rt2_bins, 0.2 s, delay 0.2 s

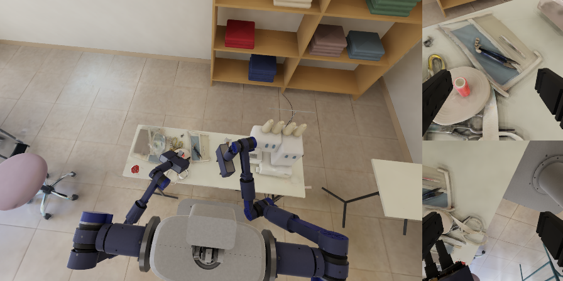R 394 -21 241, 0 19 -98, -94 -33 -7, 67. L 477 196 143, 65 -37 -66, -47 -88 4, 60. Camera 19 9 1312, 44 3 -90, 11 -99 2

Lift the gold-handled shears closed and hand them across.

0 128 128 128 128 128 128 52 128 136 124 130 129 135 69
